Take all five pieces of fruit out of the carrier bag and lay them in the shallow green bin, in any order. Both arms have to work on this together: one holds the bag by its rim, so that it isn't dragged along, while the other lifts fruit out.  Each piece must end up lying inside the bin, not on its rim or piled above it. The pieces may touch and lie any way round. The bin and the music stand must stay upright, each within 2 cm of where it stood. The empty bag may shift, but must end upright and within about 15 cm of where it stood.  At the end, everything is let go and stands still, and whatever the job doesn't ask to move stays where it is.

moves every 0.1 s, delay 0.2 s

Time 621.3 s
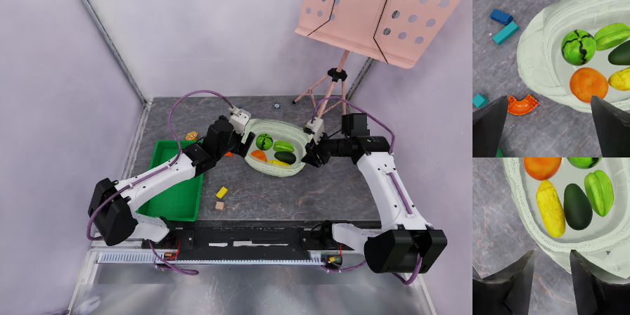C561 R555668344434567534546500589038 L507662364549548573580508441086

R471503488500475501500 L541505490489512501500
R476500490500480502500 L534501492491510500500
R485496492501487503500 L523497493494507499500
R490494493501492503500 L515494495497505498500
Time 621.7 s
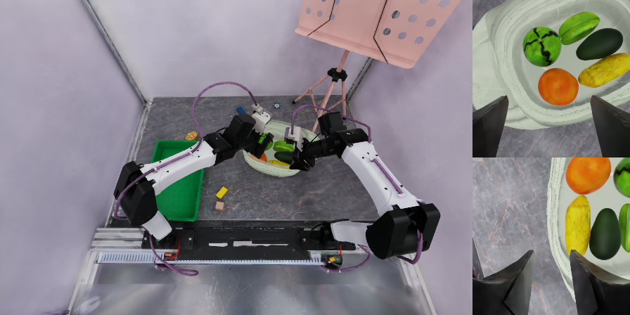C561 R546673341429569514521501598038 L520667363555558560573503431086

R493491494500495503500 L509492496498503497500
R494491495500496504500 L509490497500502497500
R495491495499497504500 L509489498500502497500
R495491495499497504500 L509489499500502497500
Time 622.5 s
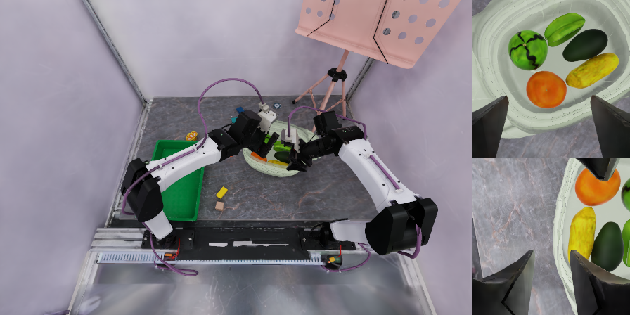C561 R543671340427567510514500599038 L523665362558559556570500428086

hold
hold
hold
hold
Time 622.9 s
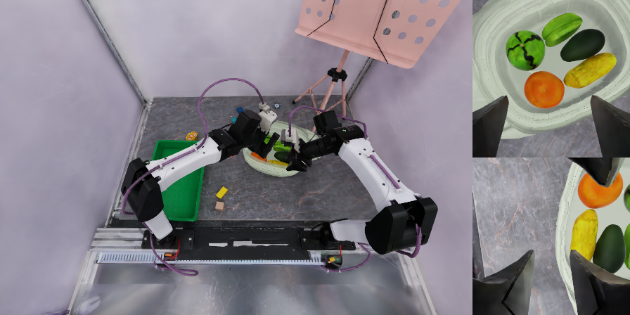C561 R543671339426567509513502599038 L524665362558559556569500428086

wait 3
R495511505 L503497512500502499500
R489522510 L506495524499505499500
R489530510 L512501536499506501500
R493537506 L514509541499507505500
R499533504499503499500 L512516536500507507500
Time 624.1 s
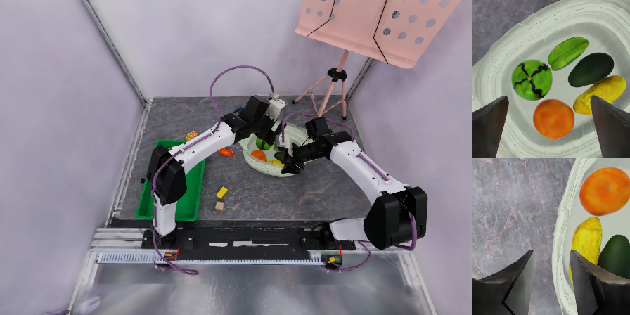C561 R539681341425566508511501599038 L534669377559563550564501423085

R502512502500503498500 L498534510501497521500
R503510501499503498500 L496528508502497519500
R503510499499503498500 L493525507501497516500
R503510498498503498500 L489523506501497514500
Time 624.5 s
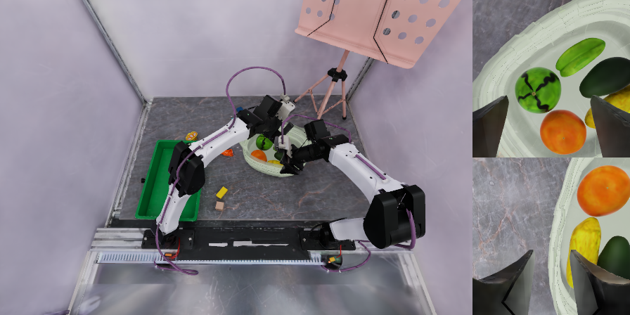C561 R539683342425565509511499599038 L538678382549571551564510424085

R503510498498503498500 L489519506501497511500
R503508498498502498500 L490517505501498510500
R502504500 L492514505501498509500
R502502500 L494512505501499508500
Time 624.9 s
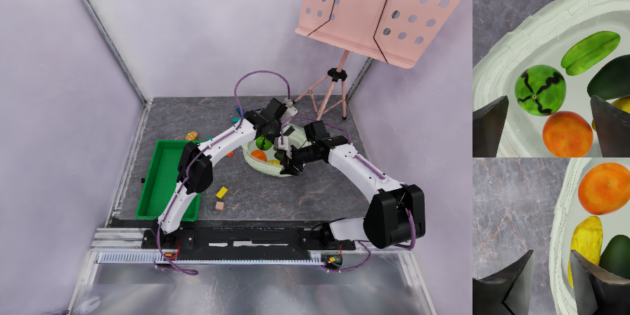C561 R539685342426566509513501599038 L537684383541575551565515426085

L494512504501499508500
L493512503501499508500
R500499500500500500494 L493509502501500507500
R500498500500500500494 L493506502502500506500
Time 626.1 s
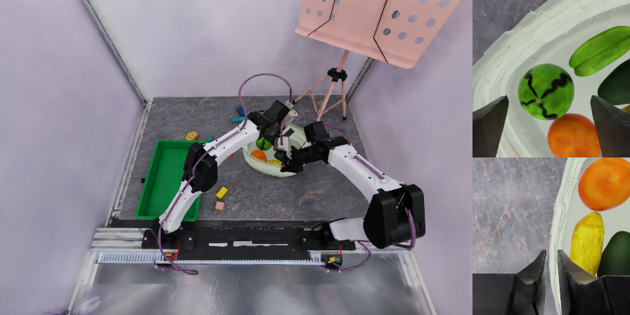C561 R540686342427567509514501599010 L536688385535578553565521427085

R500498500500500500495
R500498500 L500497500
R500498500 L501497500
R500498500500500500504 L501496500
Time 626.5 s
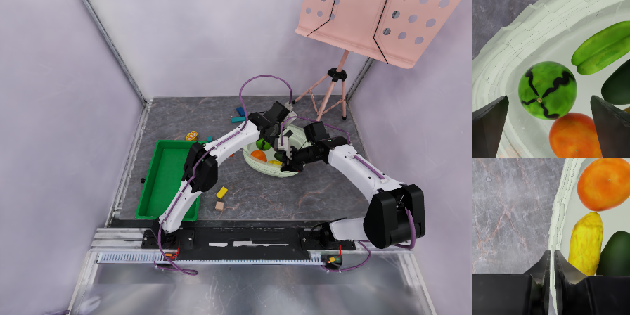C561 R540686342427567509514501599004 L535690385533579552564522426085

R499498500 L501493501
R499498501 L502492501
R499498501 L501493501
R500498501 L501493500
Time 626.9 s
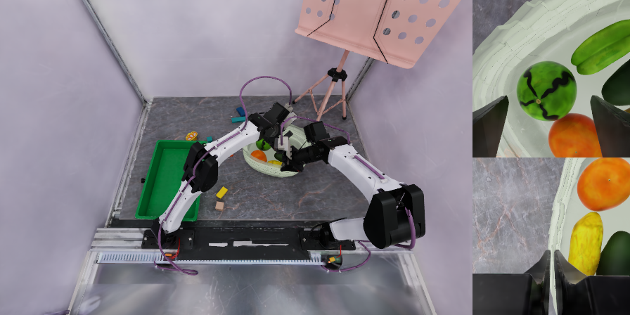C561 R540685342427567509514501599004 L535691385533579552564522426085

L501493500
L501493500
L501494500
L500494500
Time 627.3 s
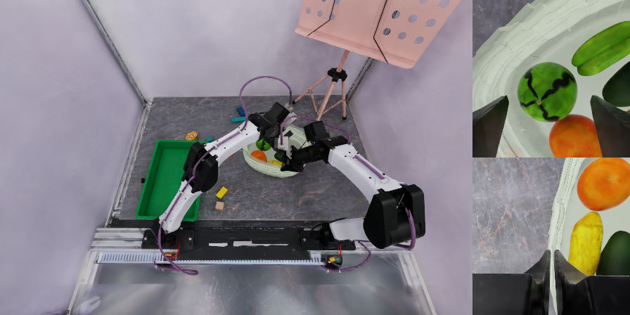C561 R540685342427567509514502599004 L536690385533579552564522426085

L501495500
L500497500
hold
hold
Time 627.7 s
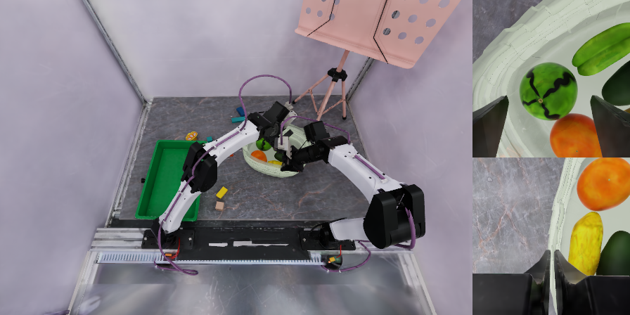C561 R540685342427567509514502599004 L536689385534578553564522427085

hold
L497514501498501504500
L493525501497503507500
L493525501497503508500
L492533503496503508500
L491540503495502509500
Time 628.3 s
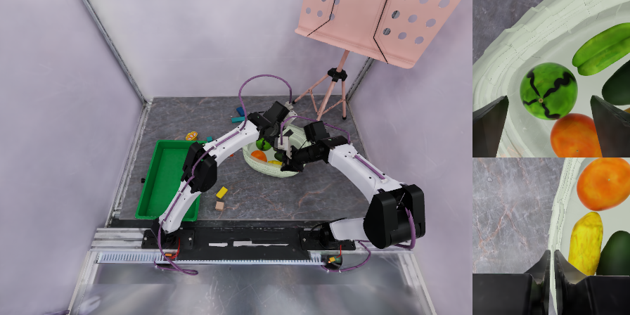C561 R540685342427567509514501599004 L535689385534578553563523426085

L491545504494501509500
L492548503494501509500
L492544503494501508500
L492538504495501507500
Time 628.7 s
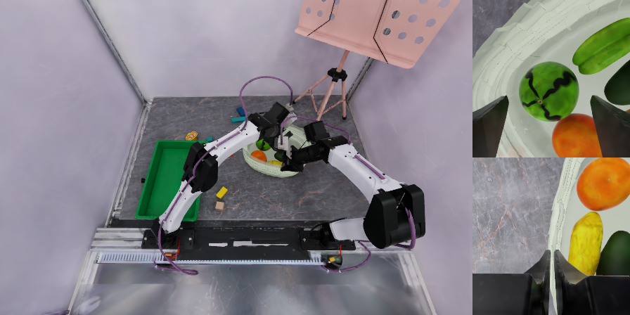C561 R540685342427567509514501599004 L535692385532579551562524425085

L491534504495500506500
L491535505495500506500
L490536505495500506500
L491537505495500506500
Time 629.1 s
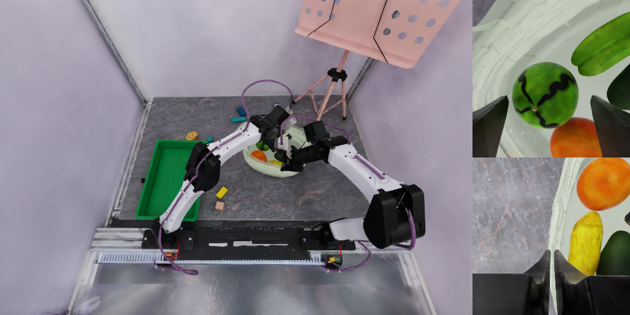C561 R540685342427567509514501599004 L535696385530581550561524424085

L492534504496500506500
L493531504496500505500
L493529503496501505500
L493527504496501505500
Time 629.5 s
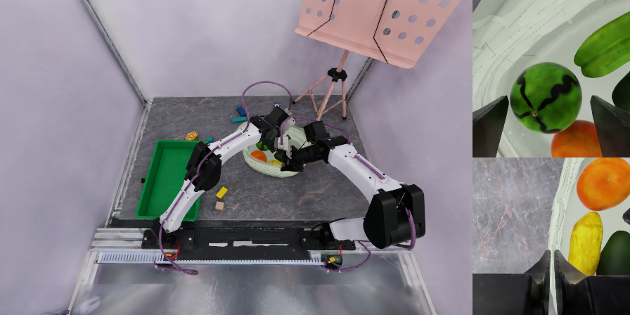C561 R540685342427567509514501599004 L534698385529582549561524424085

L493527503496500505500
L493527503496500505500
L493526502496500505500
L494518500497500504500
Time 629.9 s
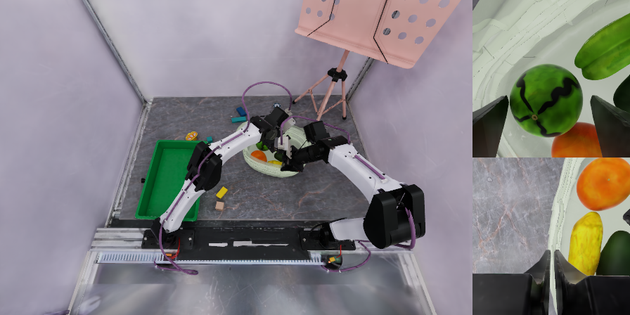C561 R540685342427567509514501599004 L534701386528583549560524424085

L497507499
L501497499
L501497499
L501497499
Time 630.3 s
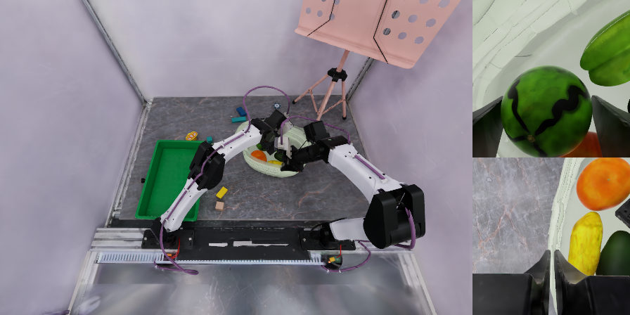C561 R540685342427567509514501599004 L532706386525585546559524423085

L502497499
L502497500
L501497500
L501497500
L501497499
L501497499
L501497500
L501498500500500499494
L501498500500500499494
L501498500500500499488
L501498500500500499488
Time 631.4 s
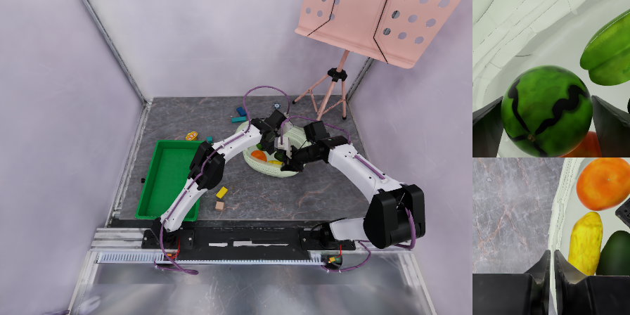C561 R540685342427567509514501599004 L532706386525585546559524423081

L500498500500500499494
L500498500500500499488
L501498500500500499494
L501498500501500499494
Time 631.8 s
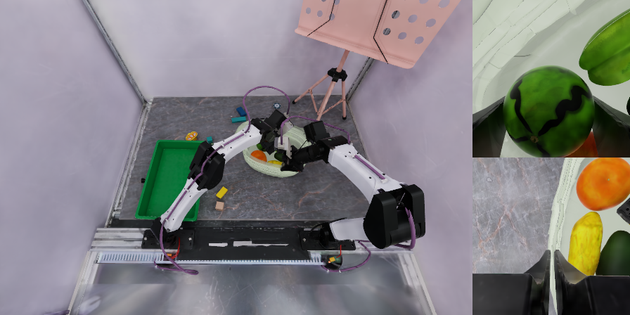C561 R540685342427567509514501599004 L532706386525585546559524423079

L500498500501500500494
L500498500501500500504
hold
hold
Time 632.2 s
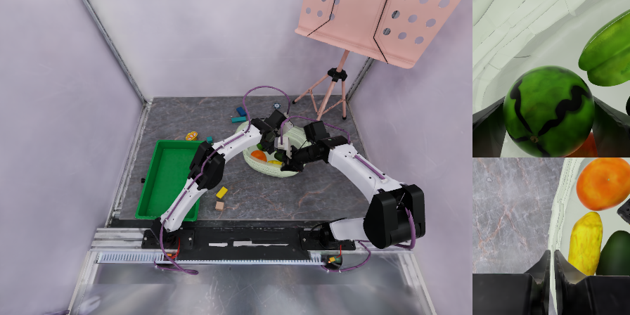C561 R540685342427567509514501599004 L532706386526585546559524423079

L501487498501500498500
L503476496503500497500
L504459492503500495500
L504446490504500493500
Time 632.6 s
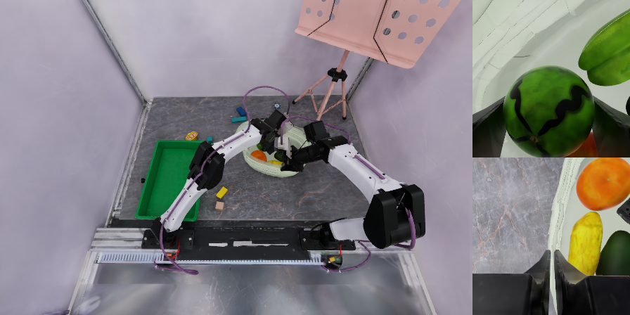C561 R540685342427567509514501599004 L532706386526585546559524423079

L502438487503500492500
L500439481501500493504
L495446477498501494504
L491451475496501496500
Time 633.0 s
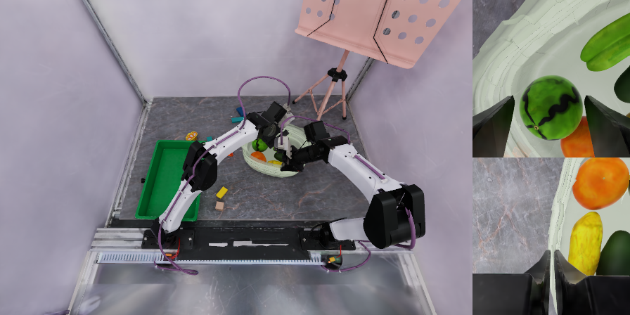C561 R540685342427567509514501599004 L532686385533579552562524425072

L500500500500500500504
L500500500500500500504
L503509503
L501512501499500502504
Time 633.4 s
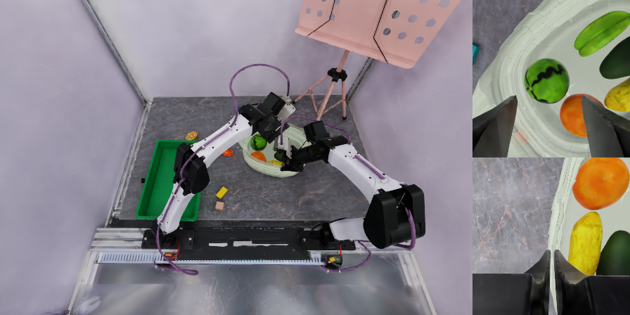C561 R540685342427567509514501599004 L531675382538577552562521424064

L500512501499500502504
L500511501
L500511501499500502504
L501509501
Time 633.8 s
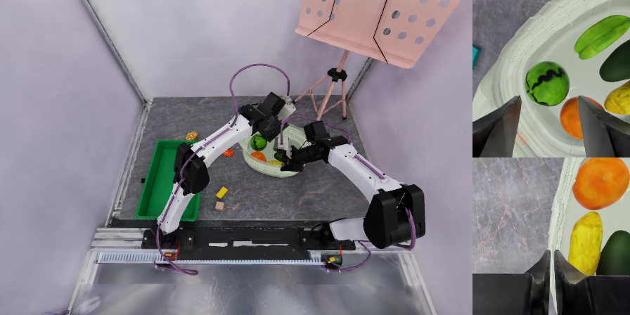C561 R540685342427567509514501599004 L531676382537577552562521424057

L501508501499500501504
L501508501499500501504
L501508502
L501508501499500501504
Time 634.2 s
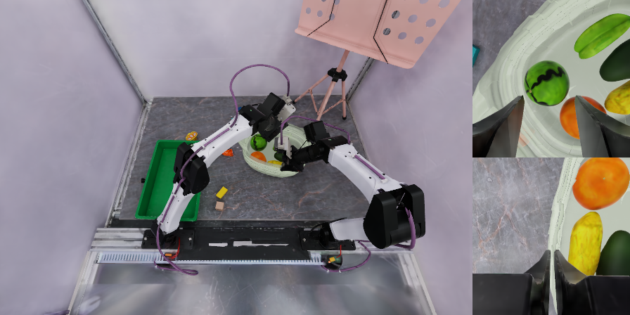C561 R540685342427567509514501599004 L531676382537577552562521424050

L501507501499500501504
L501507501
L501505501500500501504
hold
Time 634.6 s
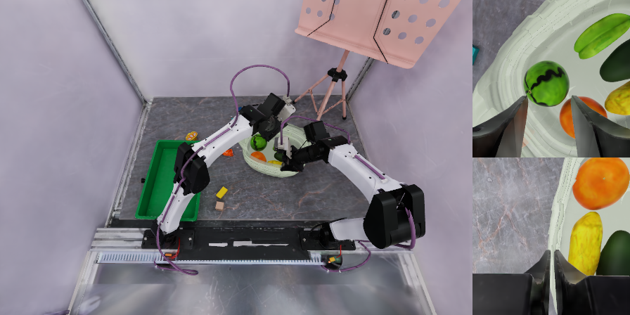C561 R540685342427567509514501599004 L531677382537577552562521424044

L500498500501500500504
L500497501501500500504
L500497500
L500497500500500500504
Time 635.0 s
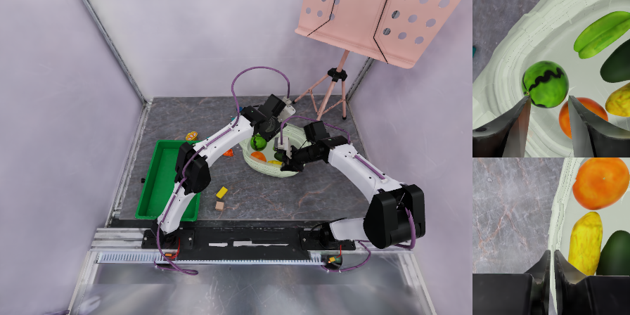C561 R540685342427567509514501599004 L532679382536578551562521424036

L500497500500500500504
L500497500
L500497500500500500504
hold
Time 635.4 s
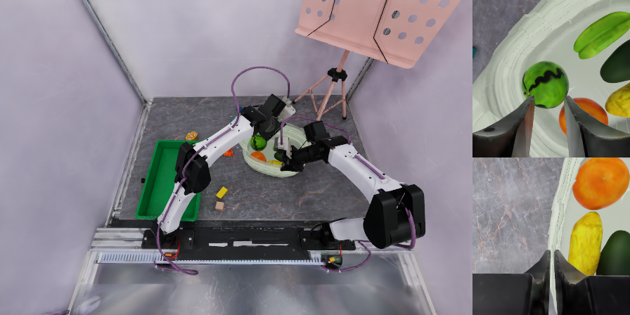C561 R540685342427567509514501599004 L532678382536578551562521424029

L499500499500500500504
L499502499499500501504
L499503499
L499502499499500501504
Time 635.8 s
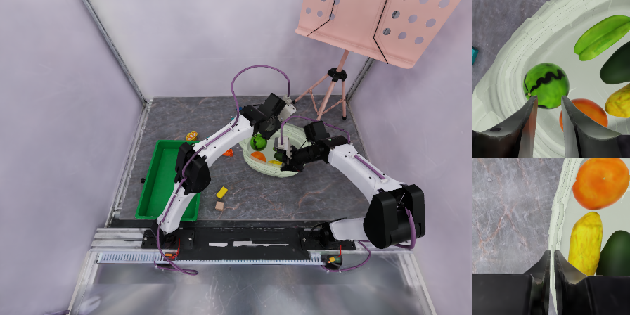C561 R540685342427567509514501599004 L532677382537577552562521424022

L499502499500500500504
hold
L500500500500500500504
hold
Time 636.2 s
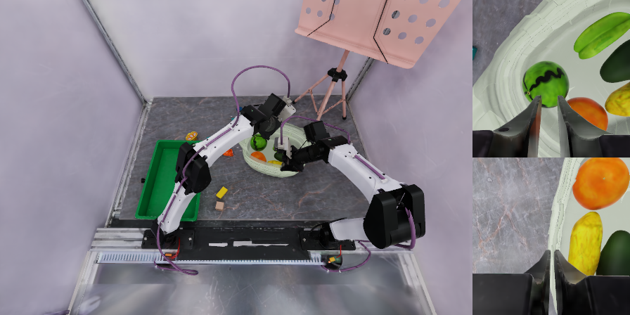C561 R540685342427567509514501599004 L532678382536578551562521424015

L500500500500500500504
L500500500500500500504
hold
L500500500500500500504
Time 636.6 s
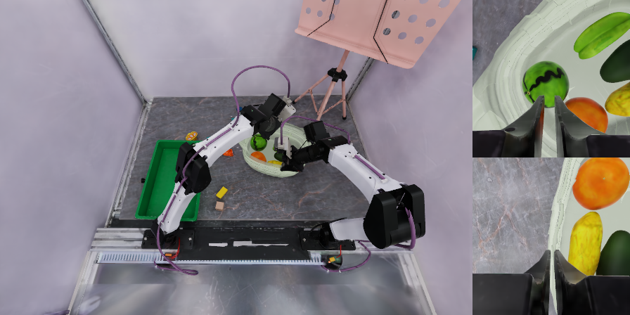C561 R540685342427567509514501599004 L532678382536578551562521424008

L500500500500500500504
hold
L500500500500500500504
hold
